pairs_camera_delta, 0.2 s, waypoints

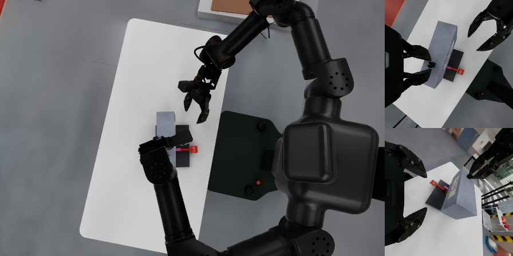R -8 -38 1083, -32 76 56, -53 -63 56, 94. L -125 93 974, -2 12 99, 37 92 -11, 29. Camera 1193, 1 -11 -99

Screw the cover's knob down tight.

R: position x=+0 y=+0 z=+0 grip=-1 | L: position x=+5 y=-3 z=+0 rotation rx=+0.7 ry=-1.7 rz=-20.4 grip=+1
